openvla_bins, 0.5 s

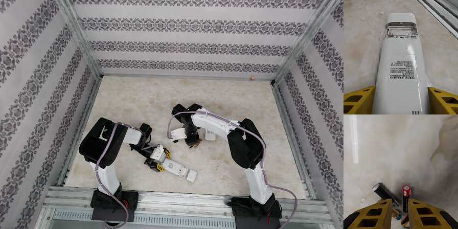R 97 132 910, 7 56 83, -17 -81 56, 17. L -30 238 867, 77 59 25, -43 76 -49, 53. Camera 872, -1 -53 -85

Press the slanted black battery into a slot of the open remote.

128 132 134 128 127 128 45 128 128 128 128 128 128 104
